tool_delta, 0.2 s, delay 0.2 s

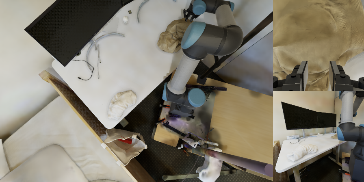R 402 990 825, 0 100 -1, 100 0 -7, 26. Camera 1138, 0 97 25, 100 0 0

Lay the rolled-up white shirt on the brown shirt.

R426403469500501500501
